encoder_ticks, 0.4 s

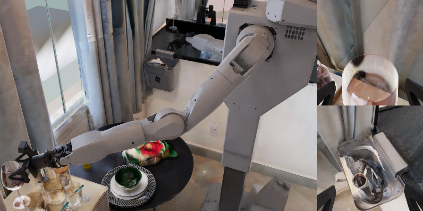R joints -9 -33 -9 77 -37 -37 -12, 671 -628 278, 75 -33 -57, -40 -91 -1, 88. L joints 37 37 20 -34 10 10 15, 729 855 366, 85 41 -31, 44 -90 0, 88. Torso joints -100. Base. Camera -199 1527 1349, 34 -75 -56, -91 -42 0
1950,1675,1946,2925,1623,1632,1914,88,2465,2473,2272,1666,2166,2165,2224,88,-100,0,0,2048

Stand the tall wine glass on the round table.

1950,1675,1946,2925,1623,1632,1914,90,2561,2487,2233,1818,2140,2090,2236,89,-100,0,0,2048
